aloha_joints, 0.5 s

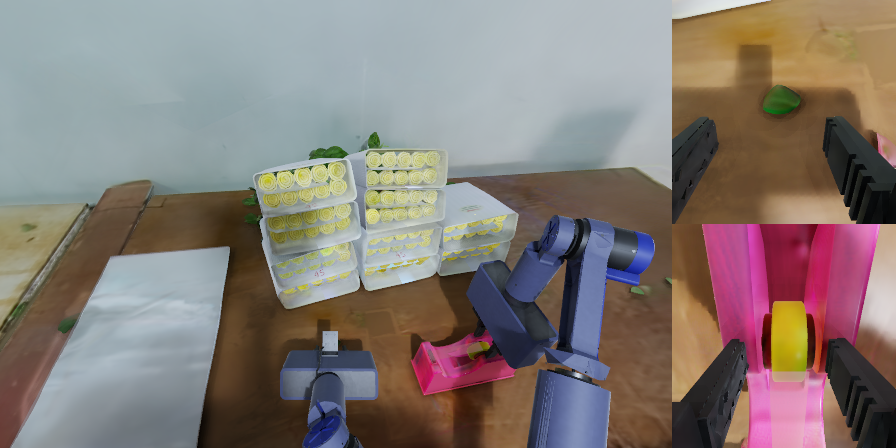R joints -27 112 106 -103 -29 118 57, 618 -287 107, 1 0 -100, -98 -20 0, 35. L joints 26 114 -34 -72 30 80 -59, 624 3 58, 70 -1 -72, -1 -100 1, 46. Base. Camera 325 -1 674, 74 -1 -67, 0 -100 1
[0.457, 1.982, -0.588, -1.250, 0.523, 1.401, -1.038, 0.56, -0.468, 1.946, 1.842, -1.803, -0.512, 2.062, 0.994, 0.42, 0.000, 0.000, 0.000]

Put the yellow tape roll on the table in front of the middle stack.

[0.457, 1.981, -0.588, -1.250, 0.524, 1.401, -1.038, 0.56, -0.473, 1.948, 1.843, -1.804, -0.513, 2.055, 0.992, 0.43, 0.000, 0.000, 0.001]
